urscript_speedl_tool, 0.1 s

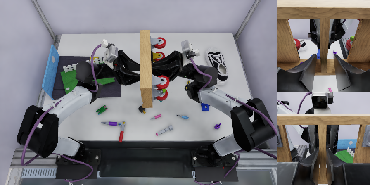R 28 590 427, -92 -39 0, 0 1 100, 12. L 2 615 425, 97 -23 -2, -3 -4 -100, 35. Camera 955, -2 88 48, 100 2 0

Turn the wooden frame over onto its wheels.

speedl(in_tool([0.000, 0.000, 0.000, 0.00, 0.00, 0.00]), a=5) # right
rq_move(255) # right
speedl(in_tool([0.000, 0.000, 0.000, 0.01, 0.01, 0.03]), a=5) # left
rq_move(152) # left
